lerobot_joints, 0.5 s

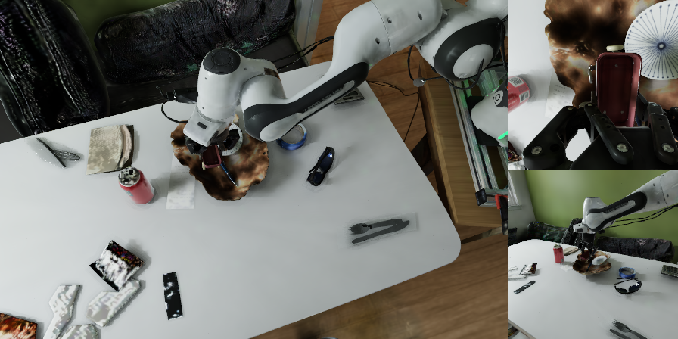R joints 5 73 16 -40 -16 124 -94, 829 174 82, 19 4 -98, -93 -31 -19, 51. Camera 674 623 881, 3 -46 -89, -100 -7 0
{"j1.pos": 5.3, "j2.pos": 73.0, "j3.pos": 15.8, "j4.pos": -40.5, "j5.pos": -16.1, "j6.pos": 124.1, "j7.pos": -93.6, "grip.pos": 57}

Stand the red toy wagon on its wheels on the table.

{"j1.pos": 2.7, "j2.pos": 54.4, "j3.pos": 18.9, "j4.pos": -68.3, "j5.pos": -18.7, "j6.pos": 129.5, "j7.pos": -96.9, "grip.pos": 12}
